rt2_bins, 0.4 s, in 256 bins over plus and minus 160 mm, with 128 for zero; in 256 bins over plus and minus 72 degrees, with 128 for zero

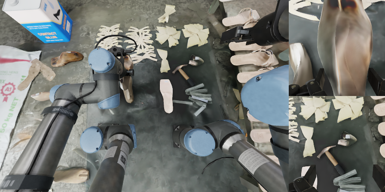R 379 -317 410, 46 -2 -89, -4 -100 0, 88. L 357 134 162, 29 -2 -96, 1 -100 2, 70. Camera 88 -3 751, 23 2 -97, 2 -100 -2

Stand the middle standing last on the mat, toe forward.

0 128 128 128 128 128 128 0 116 68 102 130 129 150 169
